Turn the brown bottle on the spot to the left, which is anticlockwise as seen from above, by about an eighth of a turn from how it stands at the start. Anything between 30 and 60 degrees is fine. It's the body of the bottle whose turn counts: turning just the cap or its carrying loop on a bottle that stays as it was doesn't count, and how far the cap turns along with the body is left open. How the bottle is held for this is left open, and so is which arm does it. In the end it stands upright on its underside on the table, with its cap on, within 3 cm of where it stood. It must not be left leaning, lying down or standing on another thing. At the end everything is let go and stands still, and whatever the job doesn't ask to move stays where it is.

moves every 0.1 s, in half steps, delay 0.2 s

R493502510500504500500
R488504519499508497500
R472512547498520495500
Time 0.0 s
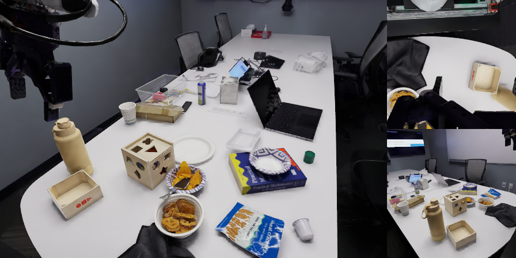C532 R425548333468594492416475549087e387478236

R456516573497528492500
R438526600495540491500
R428532617493548491500
R420538631492554488500
R416542641492558488500
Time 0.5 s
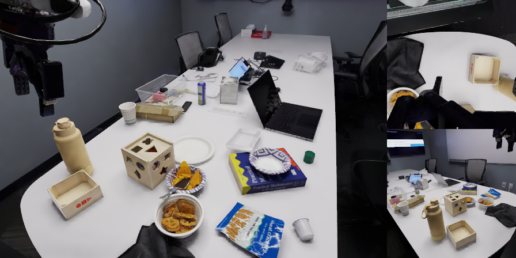C532 R417550345471596496425480563087e386476240

R414544646492562488500
R413542650492562488500
R412540652491562490500
R410542655491562490500
R411546658491564492500
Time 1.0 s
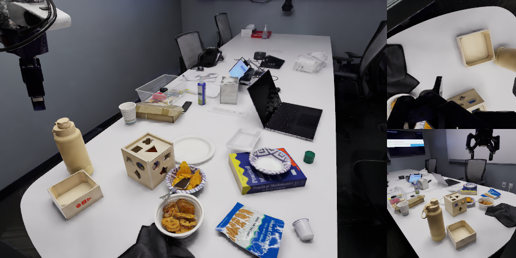C532 R401559370481598502452489587087e386470255

R413550659492564492500
R418558658492564492500
R423564656491562492500
R425570651491562492500
R426576649492560494500
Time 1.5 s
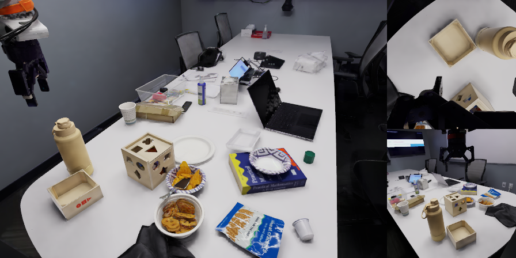C532 R384569394491600504490495599087e391466279

R434582635493556495500
R440588622494552498500
R454586598496544500500
R462584575496538500500
R476564553498528499500
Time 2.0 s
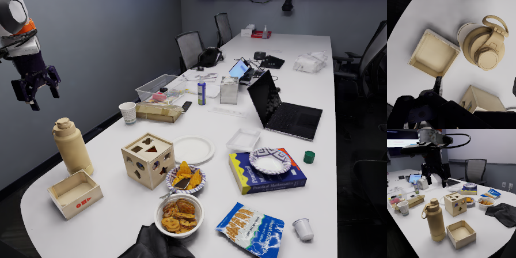C532 R373584414499600501523499597087e403469306

R486546538499522497500
R494522530501514498500
R499504523503508497500
R502496520503504497500
R503494519
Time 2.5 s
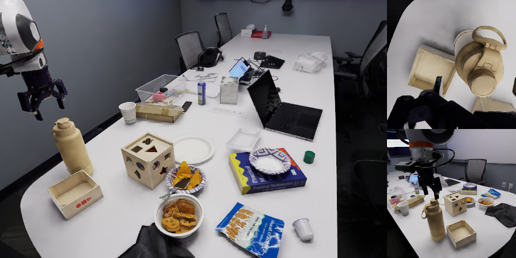C532 R370594418499600498535502594087e408475319

R502496516
R503496514
R502498512
R501500507
R500502504
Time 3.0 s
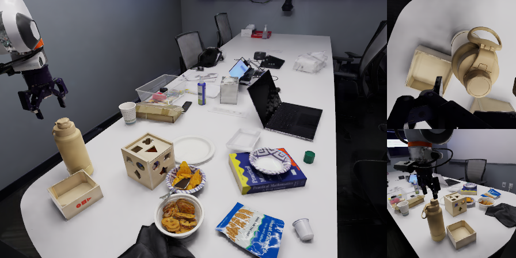C532 R370593420500600500536500593087e408475320

hold
hold
hold
hold
hold
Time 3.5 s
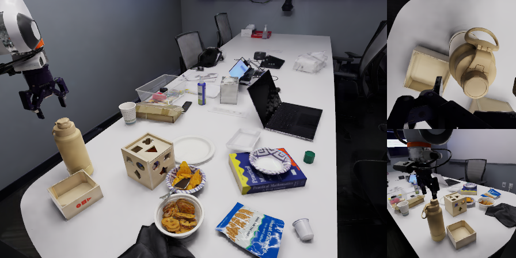C532 R370594421500600500536500593087e408476321

R513524501
R520546504
R524560506
R515552506
R505548504
R499540502
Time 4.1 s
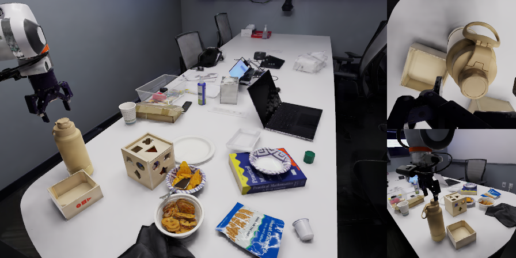C532 R374600421501600498536501593087e409477324

R496536500
R496532500
R496528500
R498524499
R498522499
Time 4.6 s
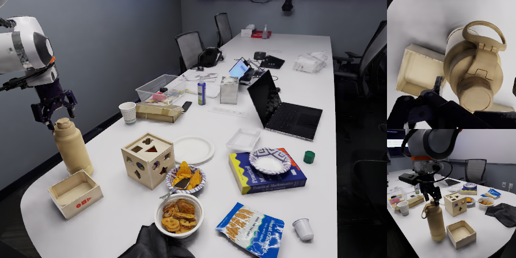C532 R374607422501600498536502593087e411480327

R498520499
R498520499
R498514499
R498510499
R500504500
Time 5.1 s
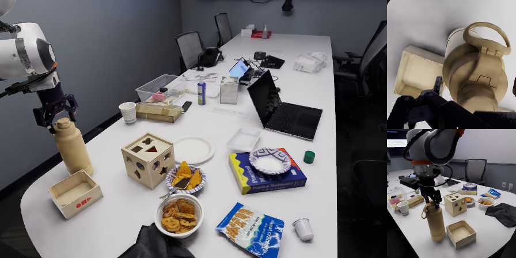C532 R374610422501600498536502593087e411482329

hold
hold
hold
hold
R501502494
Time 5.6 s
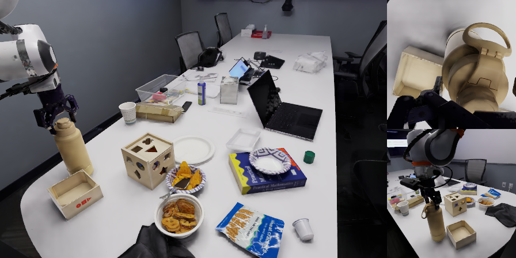C532 R374611422500600499536501593087e411482330

R501500494
R502498494
R503496497
R503496497
R503494497
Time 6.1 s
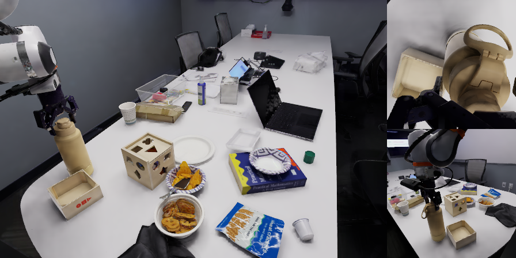C532 R373611422500600499536501593087e411482330

R503494497500500500460
R503496497500500500460
R503496499500500500460
R501498498500500500460
R501500498500500500460
R501500498500500500460
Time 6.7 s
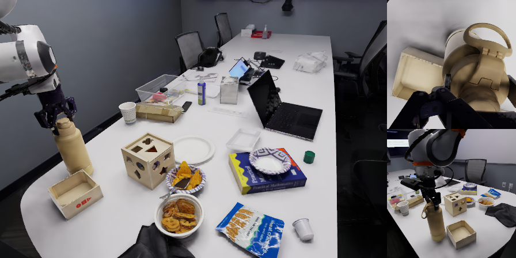C532 R374611422500600500536500593067e411481329

R501494498500500500460
R500490500
R500486500500494500490
R500482500500488500490
R500482500500472500490
R499482502500458500490
R498482504499444502490
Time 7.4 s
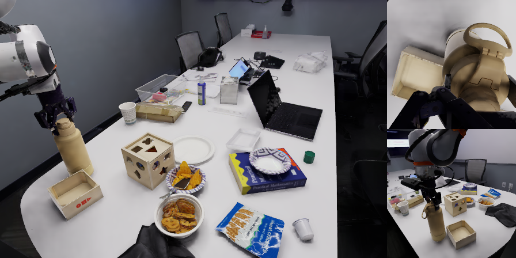C532 R374611421500600500532500595067e411481329

R497482503499434502490
R496484505500428500490
R496484505500424500490
R496486505500428500490
R495488507500434500490
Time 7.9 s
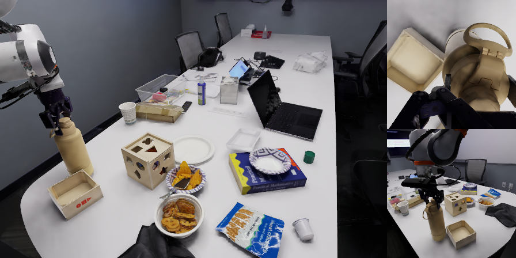C532 R374610421500600500495500600067e412481328

R495490507499446502490
R494492508499456502490
R493496510499470502490
R493500512499482502490
R491504511499490502490
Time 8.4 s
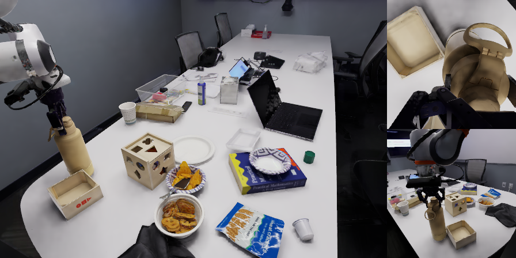C532 R375610420501600500464500593067e413481328

R490506513499492502490
R490502513501494503490
R490500513501494503490
R490500513501494503490
R490500513501494503490
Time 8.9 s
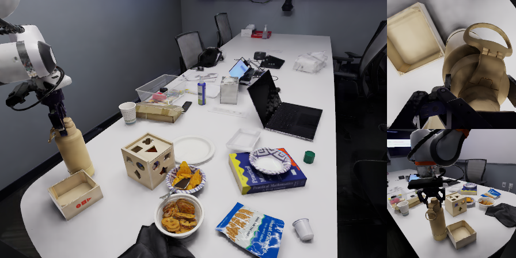C532 R375611420501600500462501593067e413481328

R490500513501494503490
R490500513
R490500513
R491500511
R493500510
R495500507
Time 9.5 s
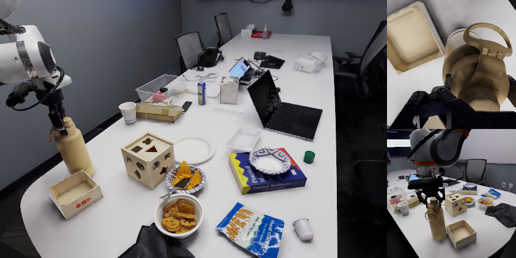C532 R374611421501600500460500592067e414481329

R497500503
hold
hold
R497500503499500502521
R497500501499500502521
R497500501499500502521
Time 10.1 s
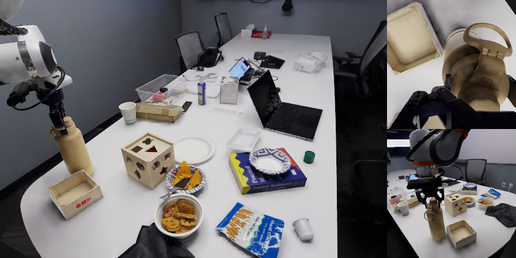C532 R374611421500600500460500591067e414482329

R502502496498500499514
R506484492498502499505
R507462488
R507424488
R510392482
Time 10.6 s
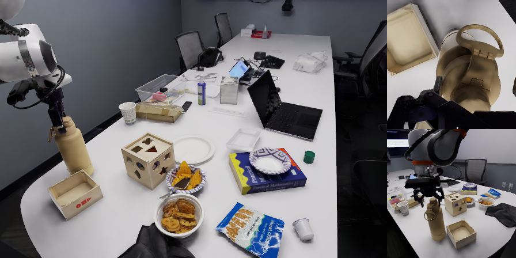C532 R372609424499600501460498591087e414482329

R513380479495500496500
R515384476496500494500
R514420471496500494500
R512456471496502494500
R512482471495502496500
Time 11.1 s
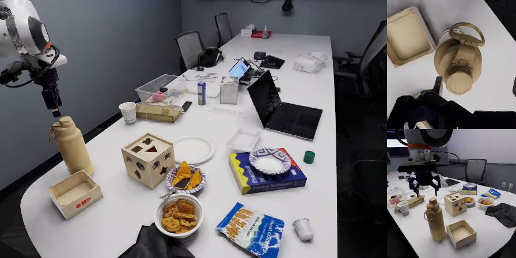C532 R372592425498600502459497591087e412477323

R512496471493502497500
R511500470493502497500
R510498472494502498500
R509496478
R510496482
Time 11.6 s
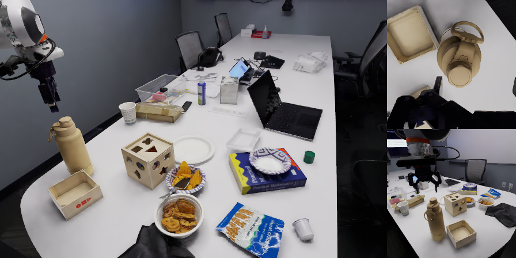C532 R372590424499600501459499591087e411475320

R510496487
R506496492
R503498497
hold
R501502503
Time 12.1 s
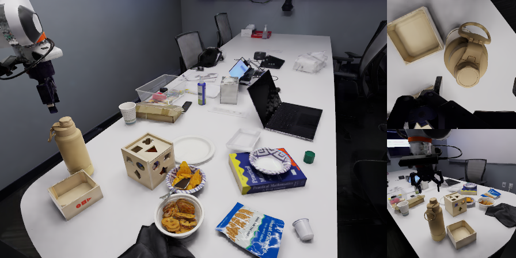C532 R373589421500600500460500592087e410474319

R500504504
R498504504
R496502505
R494502504
R494502504
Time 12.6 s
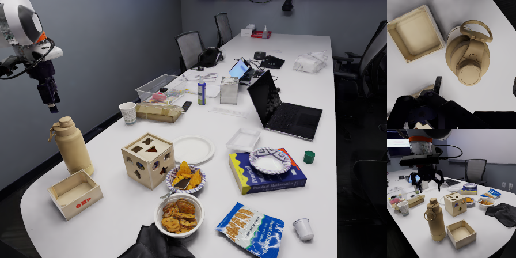C532 R374589421501600500460500592087e410474318

R494502504
R496502505
R496502505
R498502506
R498502506
R498502506
R498502506
R498500506
R498500506
R498500506
R498500504
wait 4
